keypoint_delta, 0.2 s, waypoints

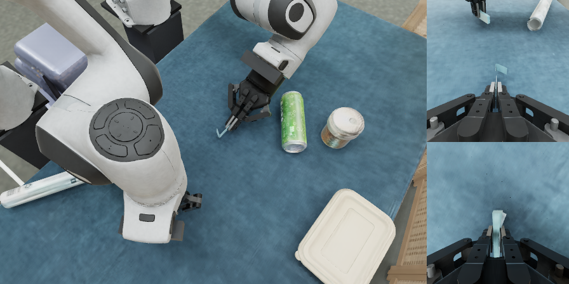R -84 560 134, 0 100 0, -100 0 9, 9. L 47 571 341, -56 62 -55, -71 -2 70, 2. Camera 599, 0 89 45, 100 0 0

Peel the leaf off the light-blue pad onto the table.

R507512496490501499508501497 L500504501504500494498500500
